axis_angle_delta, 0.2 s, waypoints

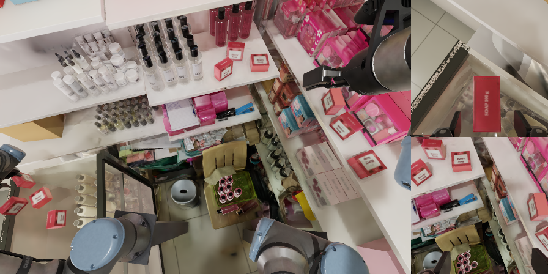R 374 -227 591, 48 1 -88, 2 -100 -1, 88. L 165 959 98, 15 21 -97, 82 -57 0, 62. Camera 77 2 937, 41 8 -91, 10 -99 -5

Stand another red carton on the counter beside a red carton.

left position: 0.7 0.8 -4.2; rotation: -0.03 0.02 -1.00 0.3; gripper: 6.2
